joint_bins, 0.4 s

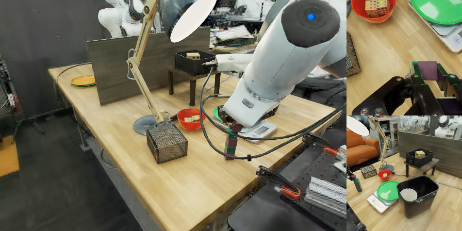R joints 20 -6 19 -167 -75 146 -36, 306 135 133, 47 -36 -81, -61 -80 1, 26. Camera 29 567 434, 69 -53 -49, -61 -79 -2

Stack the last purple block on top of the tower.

128 128 128 128 127 128 128 0
